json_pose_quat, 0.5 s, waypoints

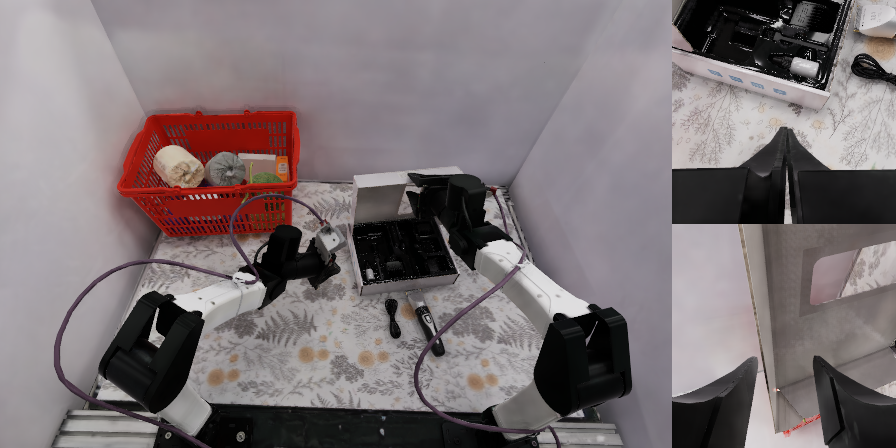R 500 -150 270, 94 14 -31, -31 -5 -95, 46. L 352 31 116, 42 -80 -42, -88 -47 1, 0. Camera -86 41 858, 62 -1 -79, 2 -100 2
{"right": {"position": [0.500, -0.150, 0.270], "rotation": [0.444, -0.615, 0.529, -0.381], "gripper": 0.046}, "left": {"position": [0.352, 0.031, 0.116], "rotation": [0.280, 0.725, -0.432, 0.458], "gripper": 0.000}}

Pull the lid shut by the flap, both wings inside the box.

{"right": {"position": [0.517, -0.146, 0.275], "rotation": [0.462, -0.605, 0.519, -0.388], "gripper": 0.030}}
